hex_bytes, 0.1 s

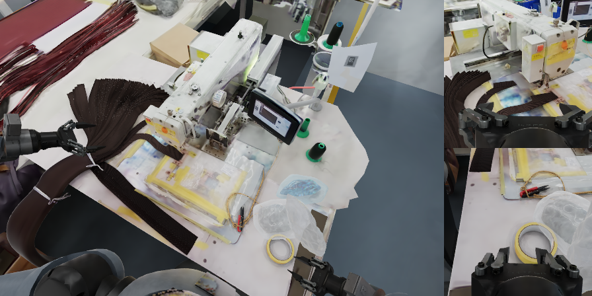R 227 793 30, -51 78 37, 58 -1 82, 42. L -426 652 426, 68 56 47, 56 1 -83, 103. Camera 862, 0 87 50, 100 0 0

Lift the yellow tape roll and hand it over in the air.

8137F48298167FC7ED986800800800800800800000
